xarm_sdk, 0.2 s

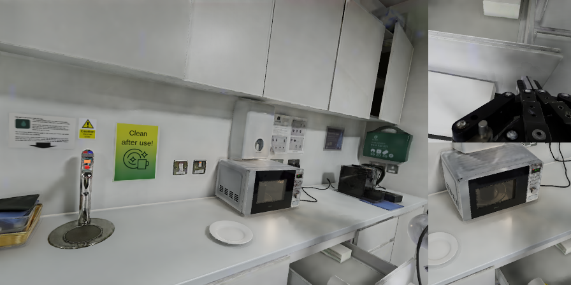R 125 -352 -68, 77 16 -62, 20 -98 0, 0. Camera -116 964 474, 86 -51 -9, -50 -86 11
arm.set_servo_cartesian([125.0, -352.1, -67.8, -179.7, -52.0, 11.2])
arm.set_gripper_position(4)

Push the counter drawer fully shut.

arm.set_servo_cartesian([146.3, -348.8, -84.8, -179.6, -52.0, 12.8])
arm.set_gripper_position(0)
